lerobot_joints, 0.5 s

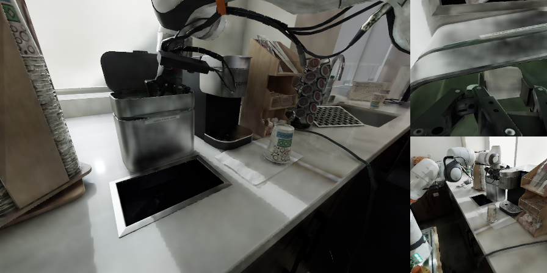R joints 17 54 4 -45 2 107 25, 770 291 156, 11 14 -98, 12 98 15, 43. Camera 265 487 313, 74 -53 -42, -57 -82 3
{"j1.pos": 17.1, "j2.pos": 53.6, "j3.pos": 4.3, "j4.pos": -45.0, "j5.pos": 2.0, "j6.pos": 107.5, "j7.pos": 25.4, "grip.pos": 49}

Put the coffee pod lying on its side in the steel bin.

{"j1.pos": 16.5, "j2.pos": 55.2, "j3.pos": 5.1, "j4.pos": -46.9, "j5.pos": 3.7, "j6.pos": 111.3, "j7.pos": 26.5, "grip.pos": 49}
